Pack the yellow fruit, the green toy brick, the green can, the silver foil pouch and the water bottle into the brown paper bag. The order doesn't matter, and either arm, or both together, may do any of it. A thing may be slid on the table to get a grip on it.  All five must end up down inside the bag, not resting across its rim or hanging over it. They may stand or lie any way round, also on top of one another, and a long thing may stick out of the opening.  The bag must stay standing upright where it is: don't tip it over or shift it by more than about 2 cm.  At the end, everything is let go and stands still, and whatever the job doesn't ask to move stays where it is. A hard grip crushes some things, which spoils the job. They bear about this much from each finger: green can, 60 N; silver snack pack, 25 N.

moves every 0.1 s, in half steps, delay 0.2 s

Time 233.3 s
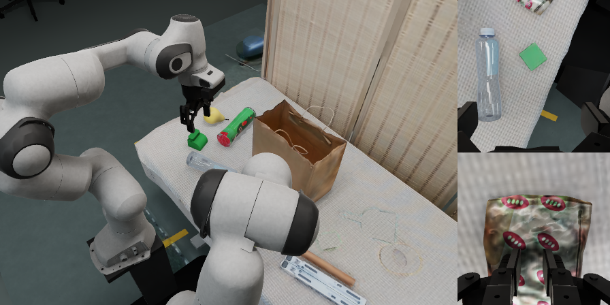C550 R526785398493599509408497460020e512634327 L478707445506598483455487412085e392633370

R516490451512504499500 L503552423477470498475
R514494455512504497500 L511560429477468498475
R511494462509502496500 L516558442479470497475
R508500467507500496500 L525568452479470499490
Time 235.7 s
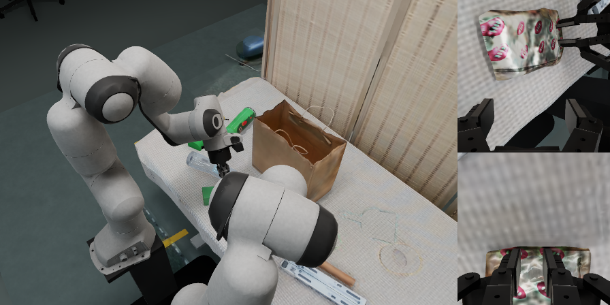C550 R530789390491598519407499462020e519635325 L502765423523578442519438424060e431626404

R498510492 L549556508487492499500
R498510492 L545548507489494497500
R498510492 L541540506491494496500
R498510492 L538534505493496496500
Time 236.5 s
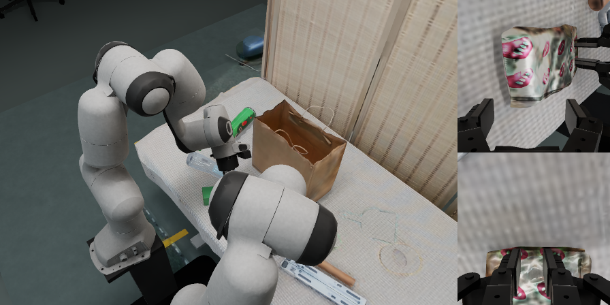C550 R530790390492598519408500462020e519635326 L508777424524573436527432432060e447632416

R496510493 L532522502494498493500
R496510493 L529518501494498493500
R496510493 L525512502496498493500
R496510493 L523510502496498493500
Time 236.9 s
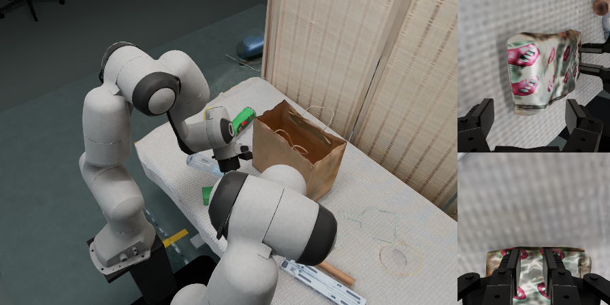C550 R530790390492598519408500462020e519635326 L510779425524572435528431433060e450634417

R496510493 L523508502496500493500
R496510493 L523506502496500493500
R496510493 L519508501497500495500
R496510493 L513506501
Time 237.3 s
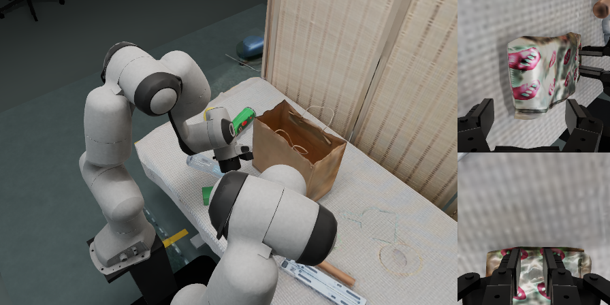C550 R530790390492598519408500462020e519635326 L511779425525572435528431434060e451635418

R496510493 L504504501
R496510493
R496510493 L499496502
R496510493 L498492500
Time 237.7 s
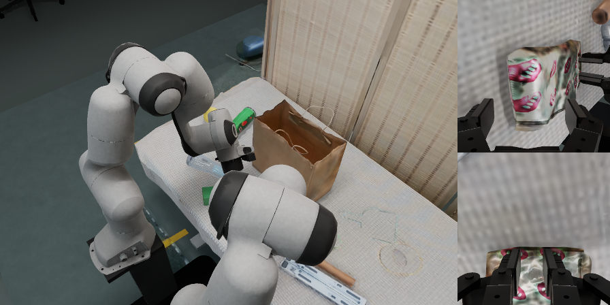C550 R530790390492598519408500462020e519635326 L513781425526571434527429434060e453636420

R496510493 L500494498
R496510493 L500494498
R496510493 L499494496
R496510493 L498496499
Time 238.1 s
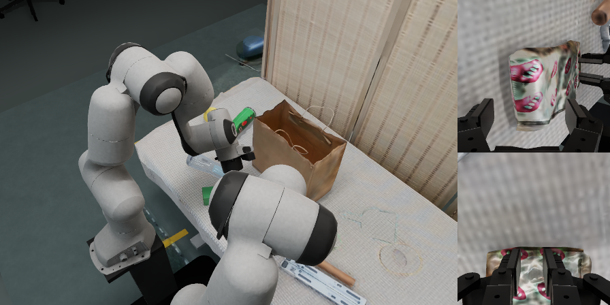C550 R530790390492598519408500462020e519635326 L513781425526570434527429435060e453636420

R496510493 L498496499
R496510493 L498496499
R496512493 L501504496
R496514493 L502512493
R496514493 L508520482
R496514493 L512528474
R496514493 L515528461
R496514493 L515530451
R496514493 L516524447
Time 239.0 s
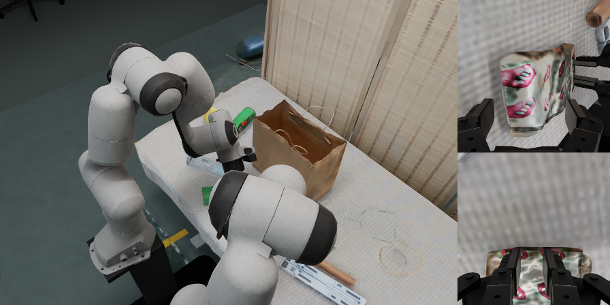C550 R530790390493598519408500462020e519635326 L515781423527569433526428436060e453636420

R496514493 L515518445505502503500
R497504488 L511498446
R497496486 L510478442
R497494488 L508464440
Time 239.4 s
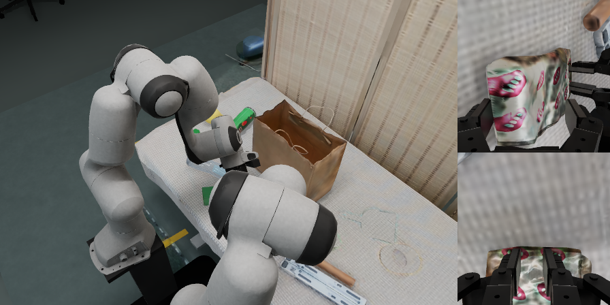C550 R530790390493598519408500462020e519636326 L519782418528570435526429435060e454636418

R498494490 L507456436
R494494493 L504454435
R493494496 L499462438
R491492498 L495466439497502505500
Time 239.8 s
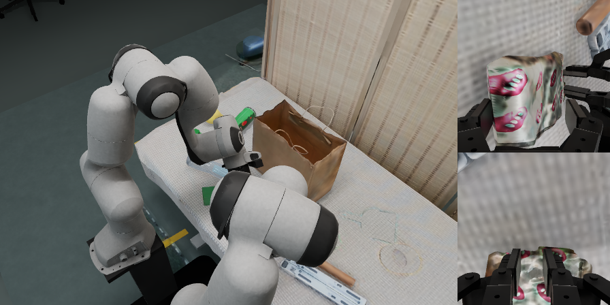C550 R531790389492598519408500462020e520635326 L521780417528571436526430434060e453635417

R490492500 L495470439495502505500
R490494500 L495470439495502505500
R490494502 L495470437495502505500
R490494502 L497468437495504505500
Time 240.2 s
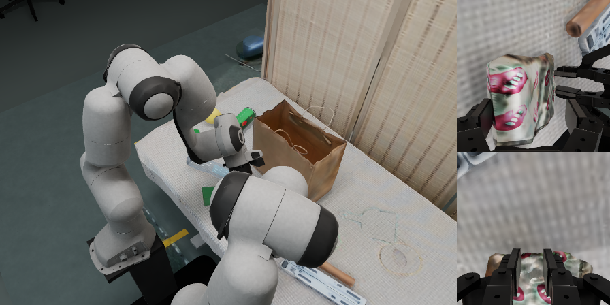C550 R531790388493598519408500462020e520635325 L521777416529571436526430433060e451634414

R488494503 L497468437495504505500
R488494503 L495474439495504505500
R489494505 L493478440493504506500
R487494505 L492482442493504506480
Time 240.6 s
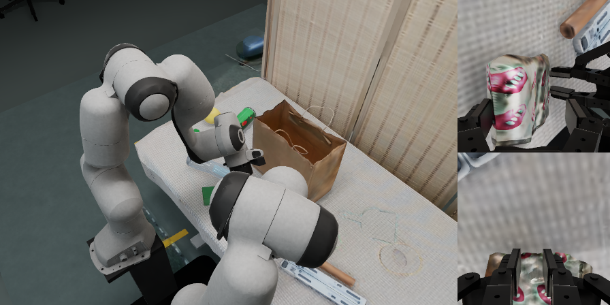C550 R531790388493598519407501462020e520635325 L522774415529572437526430433060e449633413

R487494505 L490486445493504506480
R487494505 L490486445493504506480
R485496508 L492486436491506506494
R484496508 L491486432491508506500
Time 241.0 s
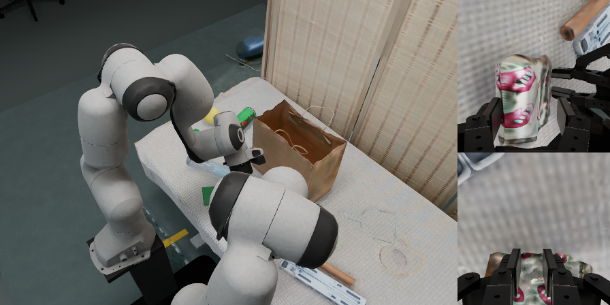C550 R532790387493598519407501462020e519635325 L522773416530572438527431432043e449632412

R484496510 L491488432491506506500
R484496510 L492488434491506506500
R484496510 L492488434491506506500
R484496510 L492488434491506506500
R484496510 L492488434491506506500
R484496510 L492488434491506506500
R484496510 L492488434491506506489
R484496510 L492488434491506506489
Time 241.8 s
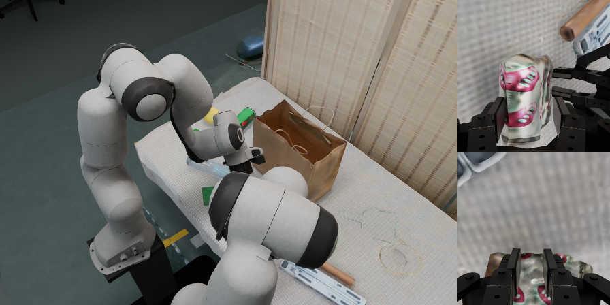C550 R532790387493598518407501462020e519635325 L522773416530573438527431432040e448632412

R484496510 L492488434491506506489
R484496510 L492488428489508505500
R482496511 L494488427489508505500
R482496511 L494488427489508505500
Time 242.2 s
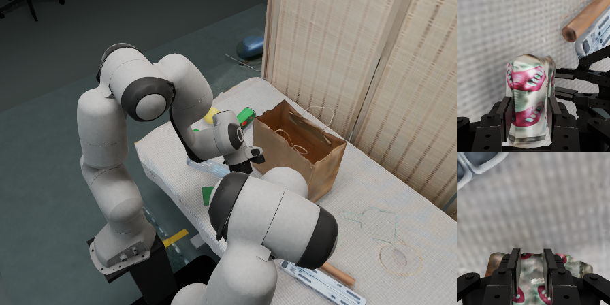C550 R532790387493598518407501462020e519635325 L522773416530573439527432432030e448632412

R482496511 L494488427489508505500
R482496511 L494488427489508505500
R482496511 L494488427489508505500
R482496511 L494488427489508505500
R482496511 L492488428489508505500
R482496511 L492488428489508505500
R482496511 L492488428489508505500
R482496511 L492488428489508505500
R482496511 L493488430489508505500
R483496513 L493488430489508505500
R483496513 L493488430489508505500
R483496513 L493488430489508505500
R483496513 L493488430489508505500
R483496513 L493488430489508505500
R483496513 L493488430489508505500
R483496513 L493488430489508505500
R483496513 L493488430489508505500
R483496513 L493488430489508505500
R500500500500500500500 L500500500500500500500
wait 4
R500496500 L495504497
R500492500 L489510499498500500500
R496490501500496502500 L485516498496500501500
R492488500500494502500 L479522497495498503500
R490488500500490502500 L474528496495498503500
R485488500501490504500 L472534497493498504500
R487490499499492504500 L472540495493498504500
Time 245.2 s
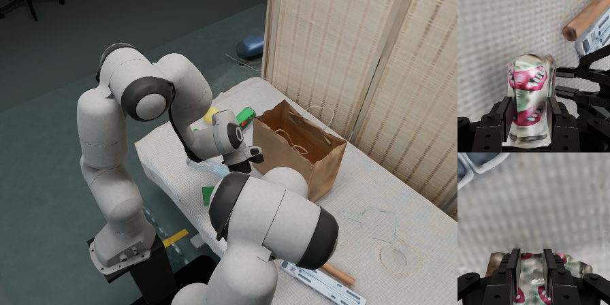C550 R532790387493598519408501461020e520635324 L521773417530573438528431433030e448632412

R491490498499494504500 L472542495493500504500
R493494498 L476544496492500502504
R496498499 L480544495494500501500
R496502499 L485544498496500501506
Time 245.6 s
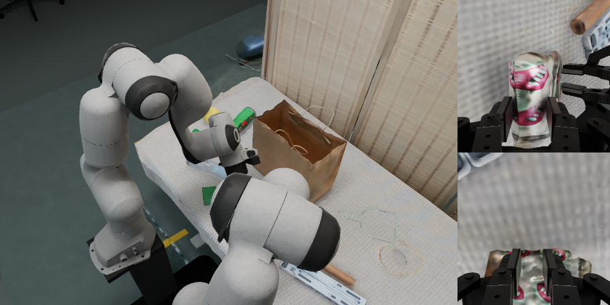C550 R531789387492598519409500458020e520635324 L517777417530572437529430435030e450633414

R498506499 L490544500
R498508499 L492536502499500502505
R500510500 L497528505
R500510502 L497522513500498502524
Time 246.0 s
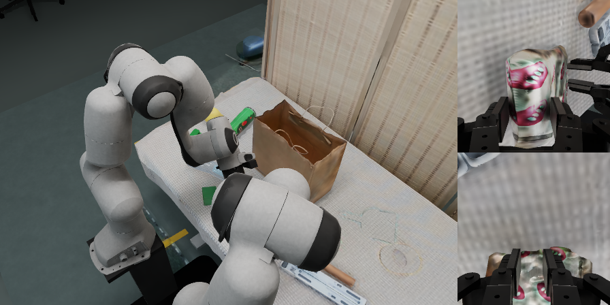C550 R530790387491598519410500457020e520635324 L516781416530570436529429436035e452634416

R500512502 L494520518500498500522
R499510504 L493520520500498500521
R499510504 L490520525500498500509
R499510504 L487520524
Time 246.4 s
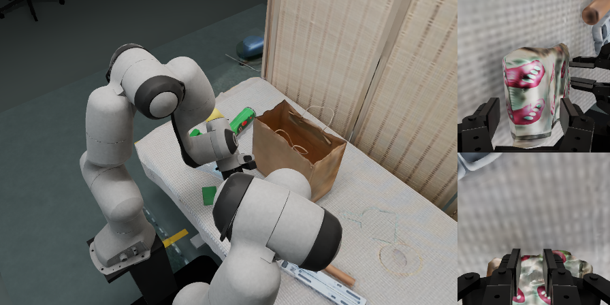C550 R530791386491598518410500457020e521635324 L515782416530570435529429436055e453635417

R499512504 L489520521
R499512504 L492518516
R499512504 L493518512
R499512504 L496516509
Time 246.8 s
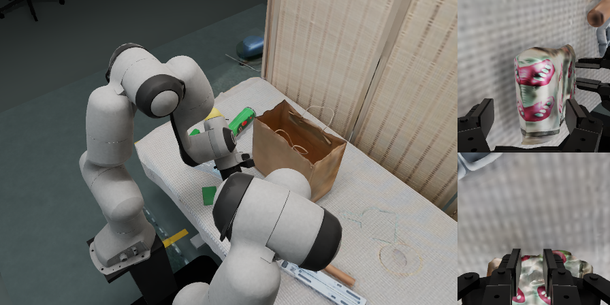C550 R530791386491598518410500457020e521635324 L514782418531570436530429436060e453635418

R499512504 L496516507
R499512504 L496516507
R499512504 L496516507
R499512504 L496514507
R499512504 L498510507
R499512504 L499506504
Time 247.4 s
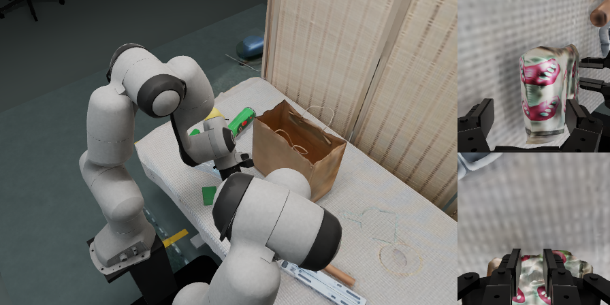C550 R530791386491598518410500457020e521635324 L513784419531570436530429436060e453636419

R499512504
R499512504
R499512504 L498496499
R499512504 L498496499
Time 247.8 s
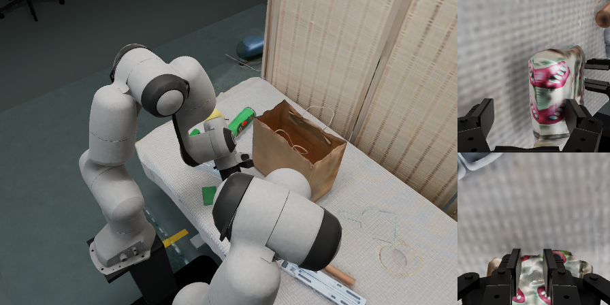C550 R530791386491598518410500457020e521635324 L514785420531570436530429437060e454637420

R499512504 L498496499
R499512504 L498496499
R499512504 L498496499
R499512504 L498496499
R499512504 L498496499
R499512504 L503494487500502502500
R499512504 L509494477500504502500
R499512504 L515494461500506502500
R499512504 L524494447502508501500
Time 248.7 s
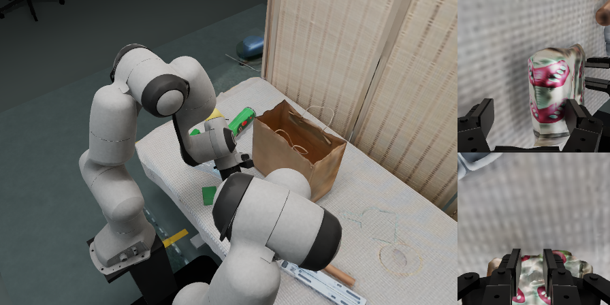C550 R530791386491598518410500457020e521635324 L513785419530570435529429436060e455637420

R499512504 L528490439502508501500
R499512504 L530488439502508501500
R500500500 L529474450
R501488496 L526458463
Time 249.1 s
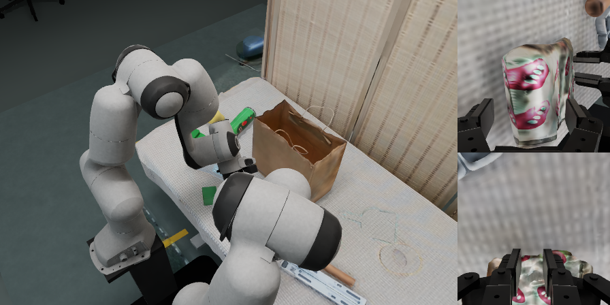C550 R530791386491598518410500457020e521635324 L515785413526569433526428436060e455637418

R501488496 L524448471504496499500
R501488496 L519444470504496499500
R499490496 L514446466
R499490496 L504460468
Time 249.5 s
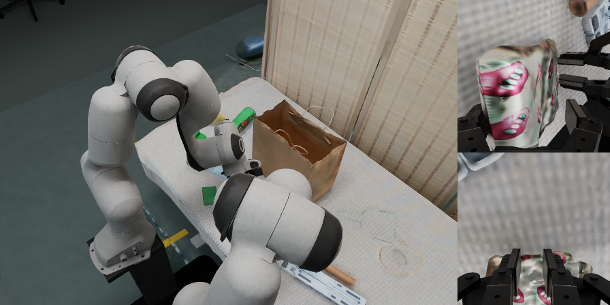C550 R531790386491598519410500457020e521635324 L519780409525570433525428435060e454635415

R497492495 L500466469
R497492497 L499470469
R497492497 L499470469
R501492498 L499470471
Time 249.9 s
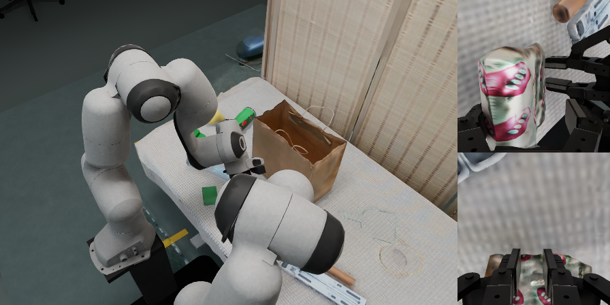C550 R530790386490598519410499457020e522635323 L521776407525570433525429434060e451633412

R507492496 L500470475
R509492496 L499470478
R507494496 L497476480
R505496497 L496482483
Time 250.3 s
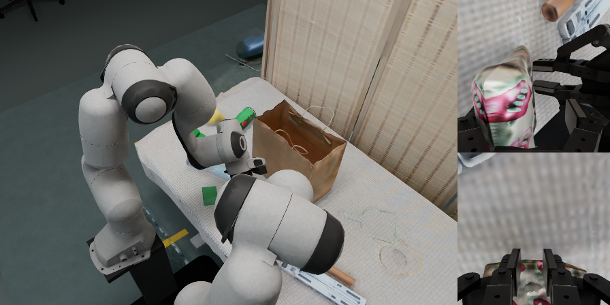C550 R530790386489598518410498456020e522635323 L521774405525570433524428435060e450632411

R503498495 L494488485502498501480
R501500496 L493490487502498501480
L493490487502498501480
L495490489502498501495
